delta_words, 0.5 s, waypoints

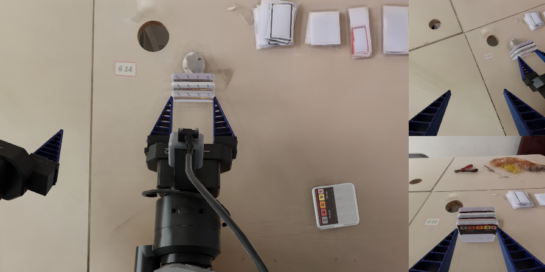R -13 666 89, 1 34 94, 100 0 -1, 64. L -214 528 47, 20 81 55, 94 1 -35, 87. Camera 721, 1 100 6, 100 -1 0

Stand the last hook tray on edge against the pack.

R right 0 tipaway 0 open 24 L right 0 tipaway 0 open 1
